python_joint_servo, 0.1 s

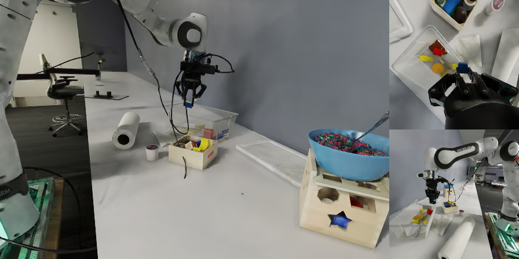R joints 4 22 19 -93 -2 113 -49, 612 242 160, -7 8 -99, -94 32 9, 30. Camera 213 -620 362, 43 85 -32, 90 -44 4
arm.servo_j([0.068, 0.393, 0.324, -1.619, -0.034, 1.975, -0.847])
arm.gripper.move(0.030)

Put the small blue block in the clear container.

arm.servo_j([0.198, 0.553, 0.270, -1.423, -0.076, 1.947, -0.418])
arm.gripper.move(0.000)
